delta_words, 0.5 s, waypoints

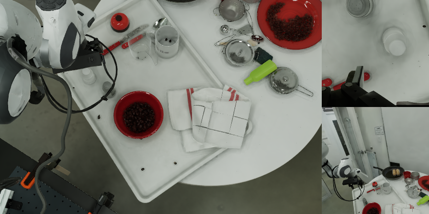R -243 1081 485, 1 100 1, -98 1 -18, 83. Camera 1232, 0 96 29, 100 0 0

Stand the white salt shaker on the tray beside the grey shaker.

R left 1 up 6 near 6 tipleft 1 open 1
